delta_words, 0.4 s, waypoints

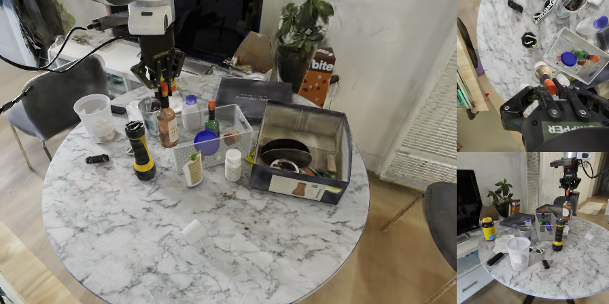R -149 415 621, -2 100 -4, 69 4 73, 24. Camera 742, 1 70 71, 100 -2 0

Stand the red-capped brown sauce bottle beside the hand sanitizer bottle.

R left 6 down 18 near 59 tipaway 2 ccw 13 tipright 1 close 24
